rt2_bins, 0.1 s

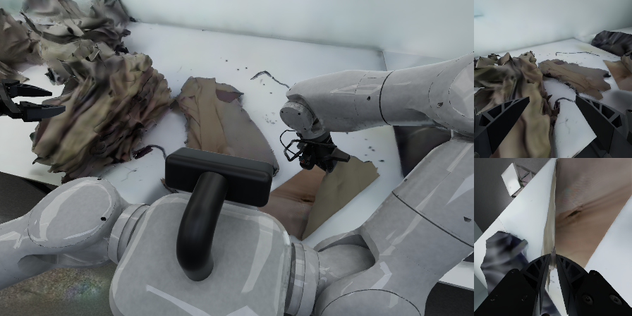R 354 -235 152, -2 -49 -87, 45 78 -44, 10. L 263 519 328, 73 -39 -56, -48 -88 -1, 90. Camera -65 -53 718, 56 14 -82, 24 -97 0

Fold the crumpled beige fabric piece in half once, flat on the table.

0 134 136 117 126 134 131 255 128 128 128 128 128 128 0
